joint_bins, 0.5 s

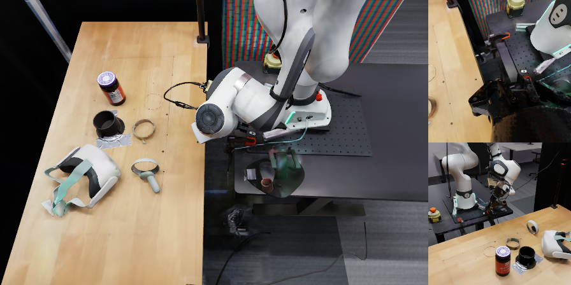R joints 12 -6 29 -162 -17 129 -17, 214 109 88, -16 -49 -85, -95 32 0, 46. Camera 237 600 904, 3 -45 -89, -100 -6 -1

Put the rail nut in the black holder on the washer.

136 137 138 115 131 142 147 130
